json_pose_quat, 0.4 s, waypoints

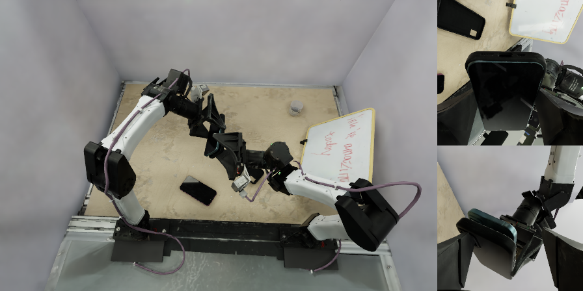R 224 36 283, 0 99 12, 1 -12 99, 87. L 299 39 257, 1 -81 -58, 2 -58 81, 75. Camera -126 7 910, 49 3 -87, 4 -100 -1
{"right": {"position": [0.224, 0.036, 0.283], "rotation": [0.004, -0.003, -0.664, -0.748], "gripper": 0.087}, "left": {"position": [0.299, 0.039, 0.257], "rotation": [0.458, 0.889, 0.010, -0.001], "gripper": 0.075}}

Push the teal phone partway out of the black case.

{"left": {"position": [0.303, 0.039, 0.256], "rotation": [0.452, 0.892, 0.013, 0.010], "gripper": 0.034}}
